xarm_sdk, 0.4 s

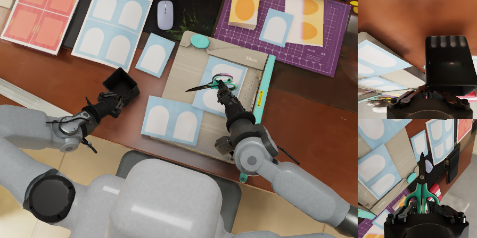R 456 -55 289, 69 40 -60, 21 68 70, 22. L 392 227 111, 74 -39 -55, 46 89 -1, 4. Camera 35 -58 1589, 21 7 -97, 31 -95 0
right.set_servo_cartesian([455.6, -55.1, 289.5, 130.8, 22.7, 138.5])
right.set_gripper_position(209)
left.set_servo_cartesian([392.4, 227.2, 110.8, -179.1, 56.9, 153.1])
left.set_gripper_position(37)

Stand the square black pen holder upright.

right.set_servo_cartesian([447.2, -2.8, 291.7, 133.2, 30.8, 149.8])
right.set_gripper_position(0)
left.set_servo_cartesian([393.8, 229.1, 106.0, -179.3, 57.1, 153.2])
left.set_gripper_position(0)
